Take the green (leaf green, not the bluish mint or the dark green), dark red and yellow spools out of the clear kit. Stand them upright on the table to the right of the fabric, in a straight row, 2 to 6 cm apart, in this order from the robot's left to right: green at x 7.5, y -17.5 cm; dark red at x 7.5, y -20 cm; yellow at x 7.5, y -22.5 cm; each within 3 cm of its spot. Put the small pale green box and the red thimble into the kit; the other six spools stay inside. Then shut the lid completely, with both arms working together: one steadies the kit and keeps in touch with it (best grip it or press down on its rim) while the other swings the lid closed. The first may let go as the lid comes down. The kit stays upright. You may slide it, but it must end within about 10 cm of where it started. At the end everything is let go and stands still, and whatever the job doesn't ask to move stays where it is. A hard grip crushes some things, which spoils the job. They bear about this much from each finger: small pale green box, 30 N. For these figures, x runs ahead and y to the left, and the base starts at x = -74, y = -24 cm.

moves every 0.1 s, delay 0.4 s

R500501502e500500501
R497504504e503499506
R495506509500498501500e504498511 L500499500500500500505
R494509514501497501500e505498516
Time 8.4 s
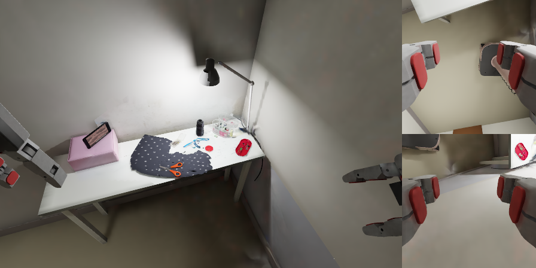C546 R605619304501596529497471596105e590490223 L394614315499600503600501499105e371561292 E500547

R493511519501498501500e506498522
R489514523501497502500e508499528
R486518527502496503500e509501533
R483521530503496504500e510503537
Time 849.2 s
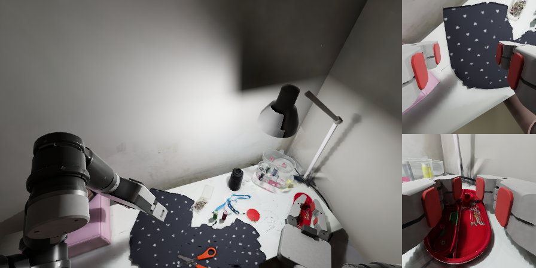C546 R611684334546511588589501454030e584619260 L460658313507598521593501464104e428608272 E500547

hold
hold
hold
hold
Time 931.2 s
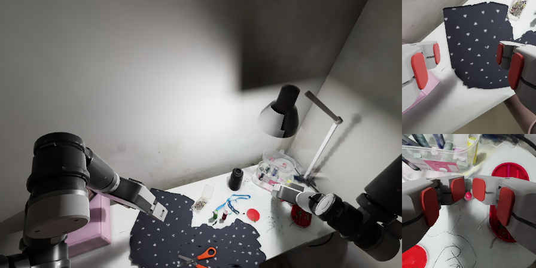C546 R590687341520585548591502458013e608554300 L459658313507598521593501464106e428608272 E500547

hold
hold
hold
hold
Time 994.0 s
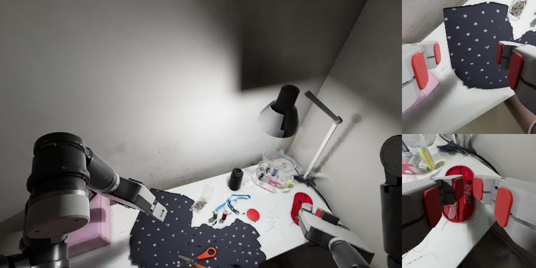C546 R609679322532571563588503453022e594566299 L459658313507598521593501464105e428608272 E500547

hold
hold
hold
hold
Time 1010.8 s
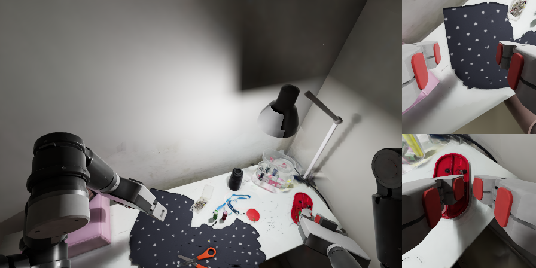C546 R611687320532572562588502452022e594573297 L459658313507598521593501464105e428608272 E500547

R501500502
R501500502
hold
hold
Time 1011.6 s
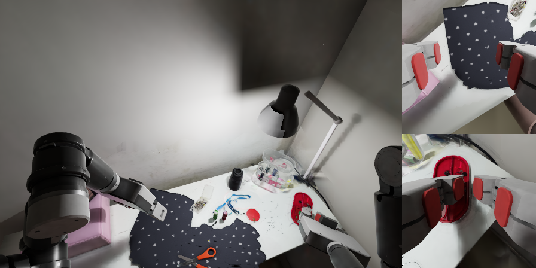C546 R611687322532572562588502452022e594572298 L459658313507598521593501464104e428608272 E500547

hold
hold
hold
hold
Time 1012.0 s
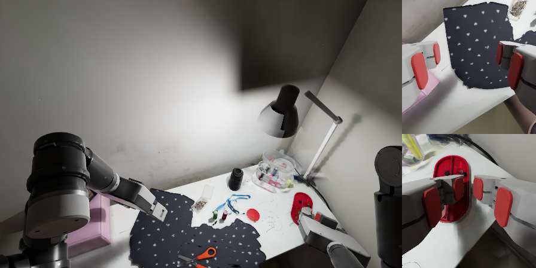C546 R611687322532572562588502452022e594572298 L459658313507598521593501464105e428608272 E500547

hold
hold
hold
hold
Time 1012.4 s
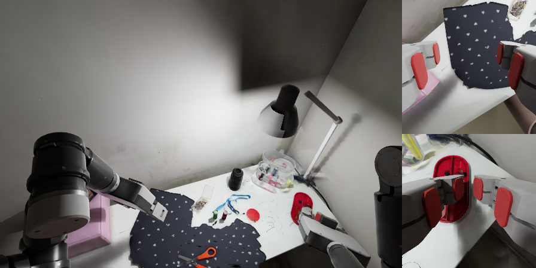C546 R611687322532572562588502452022e594572298 L459658313507598521593501464105e428608272 E500547

hold
hold
hold
hold
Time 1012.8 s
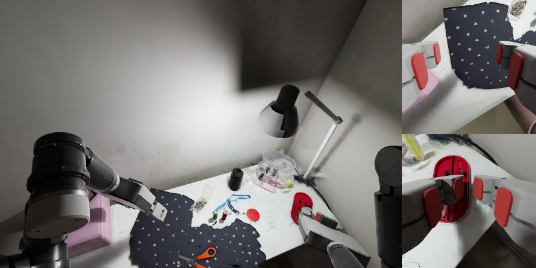C546 R611687322532572562588502452022e594572298 L459658313507598521593501464104e428608272 E500547

hold
hold
hold
hold
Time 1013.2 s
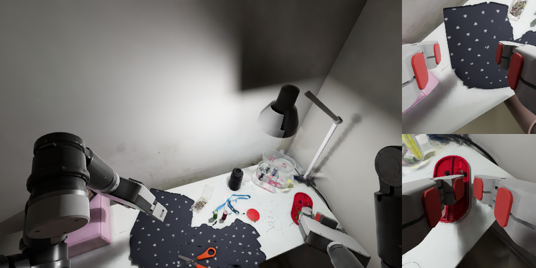C546 R611687322532572562588502452022e594572298 L459658313507598521593501464105e428608272 E500547

hold
hold
hold
hold
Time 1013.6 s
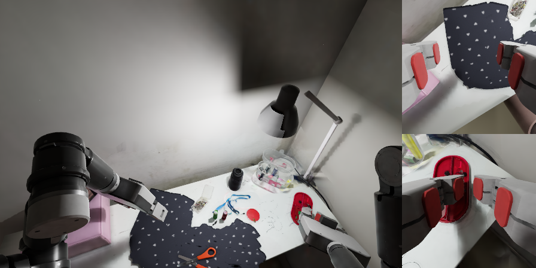C546 R611687322532572562588502452022e594572298 L459658313507598521593501464105e428608272 E500547

hold
hold
hold
hold
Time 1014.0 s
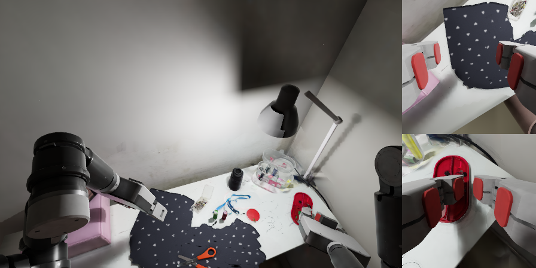C546 R611687322532572562588502452022e594572298 L459658313507598521593501464104e428608272 E500547

hold
hold
hold
hold
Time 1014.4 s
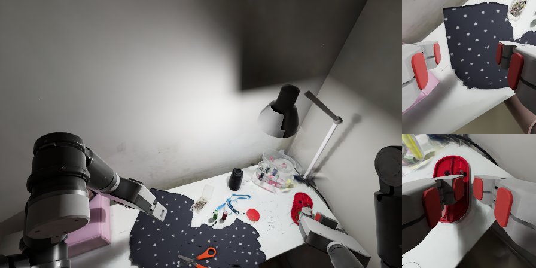C546 R611687322532572562588502452022e594572298 L459658313507598521593501464105e428608272 E500547

hold
hold
hold
hold
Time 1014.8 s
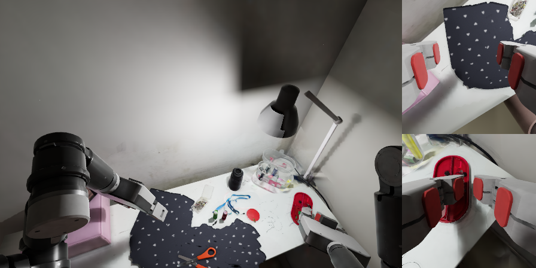C546 R611687322532572562588502452022e594572298 L459658313507598521593501464105e428608272 E500547

hold
hold
hold
hold
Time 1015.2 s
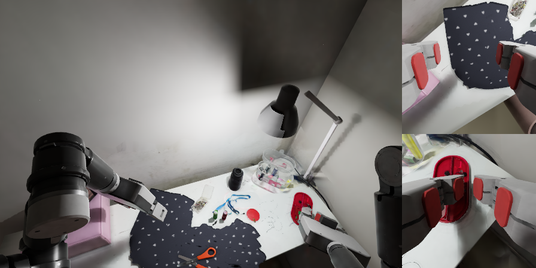C546 R611687322532572562588502452022e594572298 L459658313507598521593501464104e428608272 E500547

hold
hold
hold
hold
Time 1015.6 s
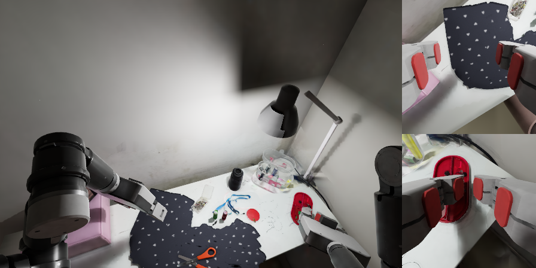C546 R611687322532572562588502452022e594572298 L459658313507598521593501464105e428608272 E500547

hold
hold
hold
hold
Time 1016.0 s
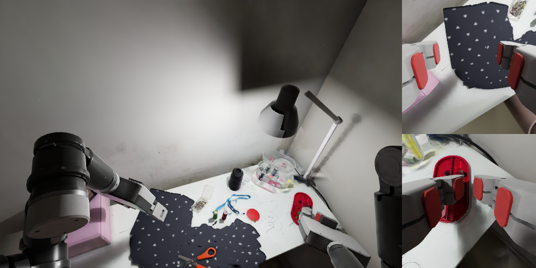C546 R611687322532572562588502452022e594572298 L459658313507598521593501464106e428608272 E500547

hold
hold
hold
hold
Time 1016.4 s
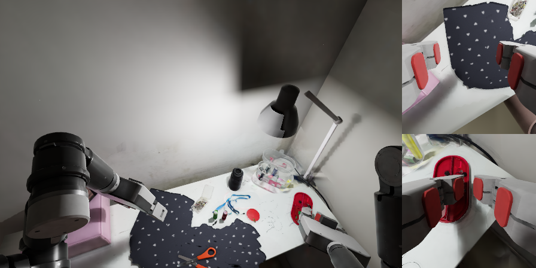C546 R611687322532572562588502452022e594572298 L459658313507598521593501464104e428608272 E500547

hold
hold
hold
hold
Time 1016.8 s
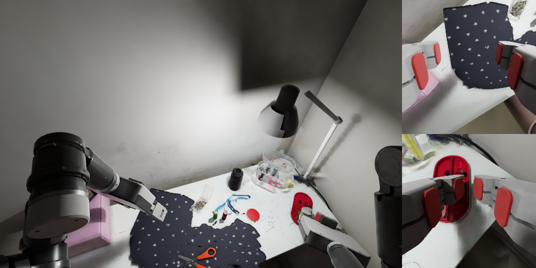C546 R611687322532572562588502452022e594572298 L459658313507598521593501464105e428608272 E500547

hold
hold
hold
hold
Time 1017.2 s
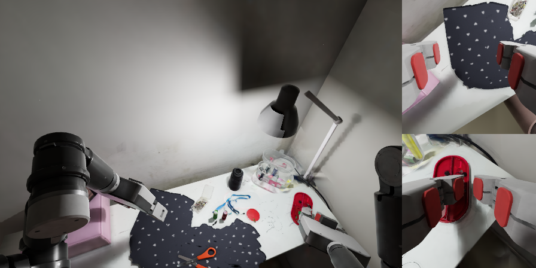C546 R611687322532572562588502452022e594572298 L459658313507598521593501464106e428608272 E500547

hold
hold
hold
hold
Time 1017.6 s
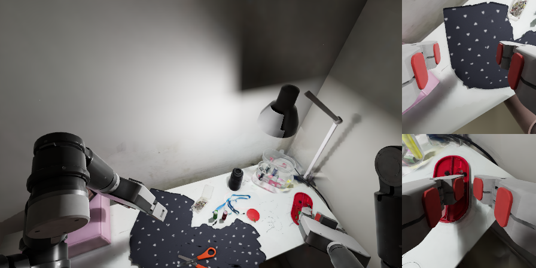C546 R611687322532572562588502452022e594572298 L459658313507598521593501464105e428608272 E500547

hold
hold
hold
hold
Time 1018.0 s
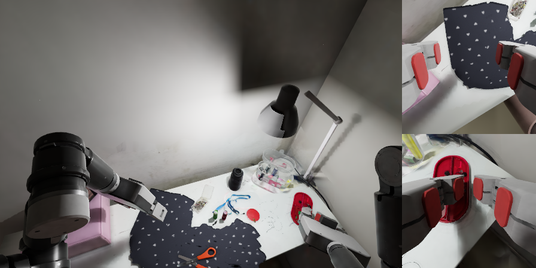C546 R611687322532572562588502452022e594572298 L459658313507598521593501464105e428608272 E500547

hold
hold
hold
hold
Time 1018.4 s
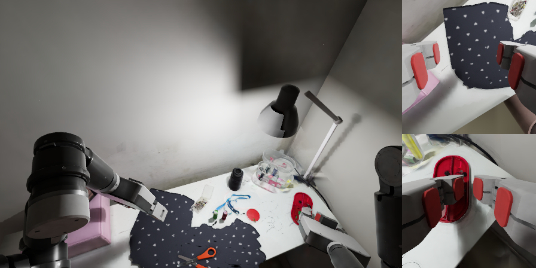C546 R611687322532572562588502452022e594572298 L459658313507598521593501464105e428608272 E500547

hold
hold
hold
hold
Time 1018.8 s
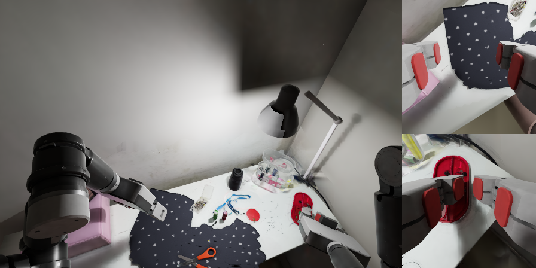C546 R611687322532572562588502452022e594572298 L459658313507598521593501464104e428608272 E500547

hold
hold
R500495499
R499491498
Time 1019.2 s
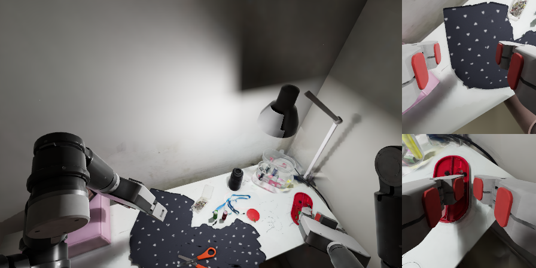C546 R611687322532572562588502452022e594572298 L459658313507598521593501464105e428608272 E500547

R498489500
R497488503
R498491503
R495495505
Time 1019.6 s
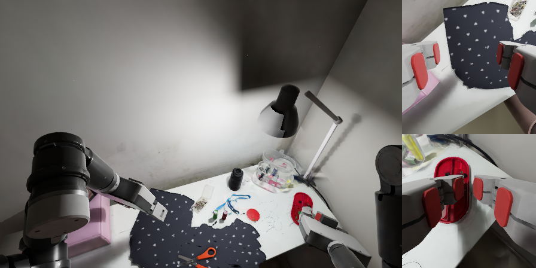C546 R611686322532571562588502452022e594571298 L459658313507598521593501464106e428608272 E500547

R491497508
R490498510
R492498507
R493499507
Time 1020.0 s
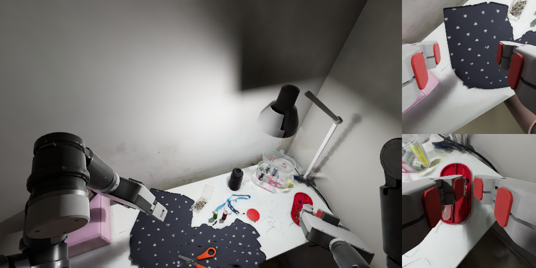C546 R610682323532571562588502453022e594568298 L459658313507598521593501464105e428608272 E500547

R491500509
R489499510
R489499510
R491500508
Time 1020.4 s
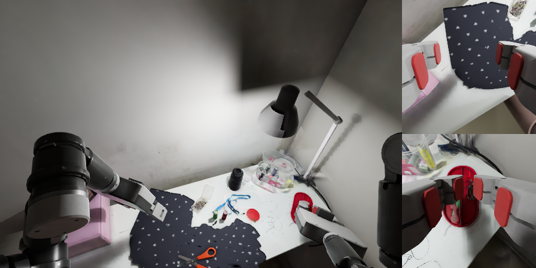C546 R607681326532572562588502452022e593565299 L459658313507598521593501464105e428608272 E500547

R491500508
R490500509
R490499510
R490499510
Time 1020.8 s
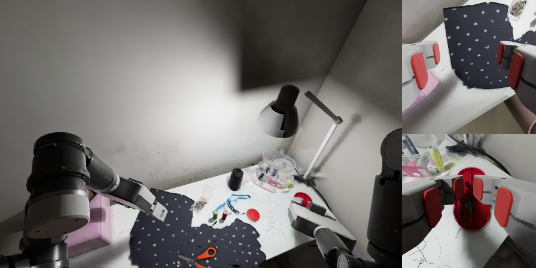C546 R603681329532572562588502452022e592563299 L459658313507598521593501464105e428608272 E500547

R491500508
R490500508
R490500509
R490500510
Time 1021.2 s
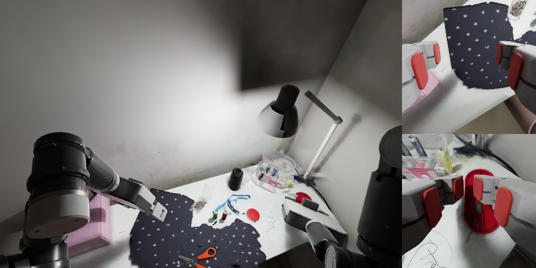C546 R599681333532571562588502452022e590562299 L459658313507598521593501464104e428608272 E500547

R490500510
R492504508
R494509506
R497506503
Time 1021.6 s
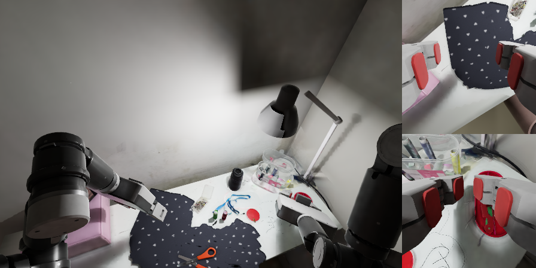C546 R595681337532571562588502452022e589561299 L459658313507598521593501464105e428608272 E500547

R499506501
R500510501
R501510501
R501508500
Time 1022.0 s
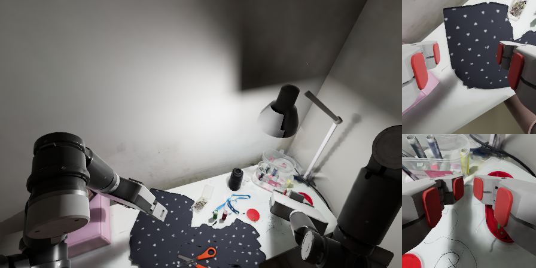C546 R592683340532571563588502452022e587562298 L459658313507598521593501464105e428608272 E500547

R503504499
R504500498
R505500497
R505500497
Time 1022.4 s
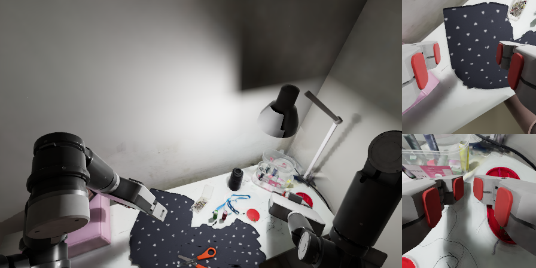C546 R592687341532571562588502452022e587565298 L459658313507598521593501464104e428608272 E500547

R505500497
R504500497
R503500499
R501500500
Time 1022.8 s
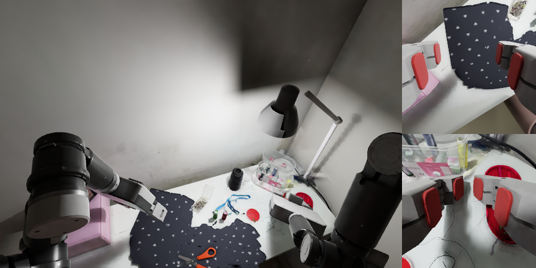C546 R593688340532571562588502453022e587566298 L459658313507598521593501464105e428608272 E500547

R499495499
R497492499
R497489499
R498487498
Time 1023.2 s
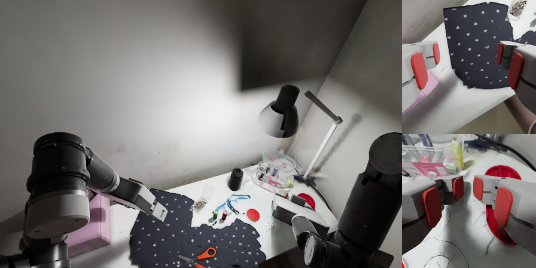C546 R594688339532571562588502453022e588565298 L459658313507598521593501464106e428608272 E500547

R498487497
R498491498
R498491498
R499489497
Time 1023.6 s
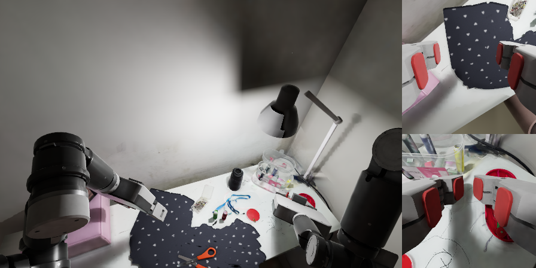C546 R594684339532571562588502453022e588563299 L459658313507598521593501464104e428608272 E500547

R499494499
hold
hold
hold
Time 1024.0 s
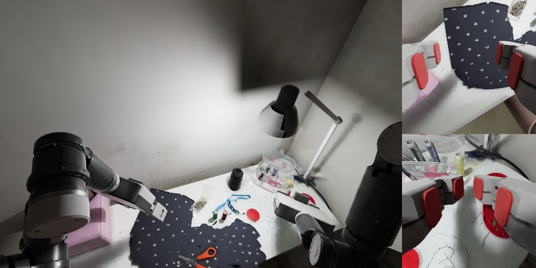C546 R594679337532571562588502453022e588560299 L459658313507598521593501464105e428608272 E500547

hold
hold
hold
hold
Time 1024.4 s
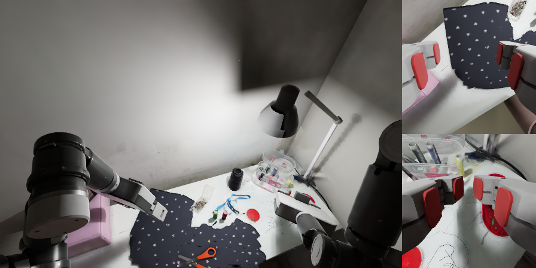C546 R593678337532571562588502453022e588559299 L459658313507598521593501464106e428608272 E500547

hold
hold
hold
hold
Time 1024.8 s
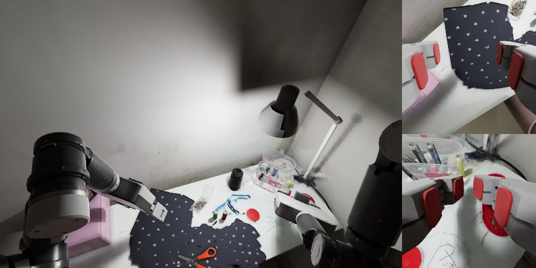C546 R593678337532571562588502453022e588559299 L459658313507598521593501464105e428608272 E500547

hold
hold
hold
hold
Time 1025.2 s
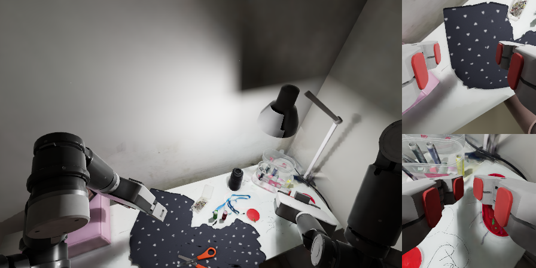C546 R593678337532571562588502453022e588559299 L459658313507598521593501464105e428608272 E500547

hold
hold
hold
hold
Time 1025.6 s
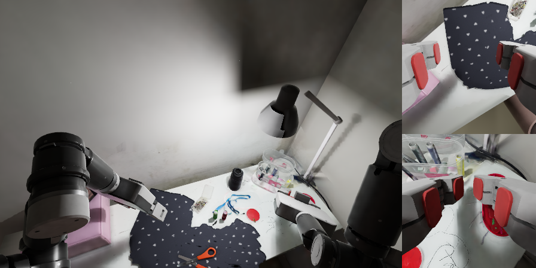C546 R593678337532571562588502453022e588559299 L459658313507598521593501464105e428608272 E500547

hold
hold
hold
hold
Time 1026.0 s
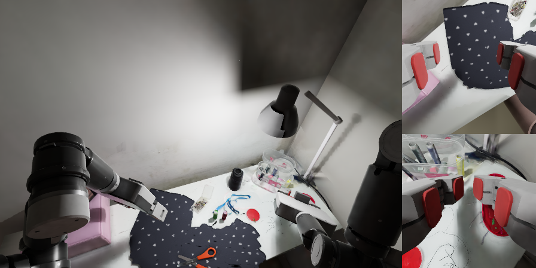C546 R593678337532571562588502453022e588559299 L459658313507598521593501464105e428608272 E500547

hold
hold
hold
hold
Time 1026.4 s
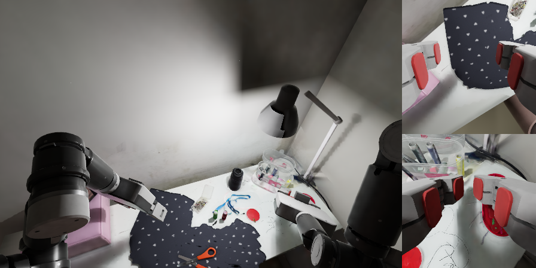C546 R593678337532571562588502453022e588559299 L459658313507598521593501464104e428608272 E500547

hold
hold
hold
hold
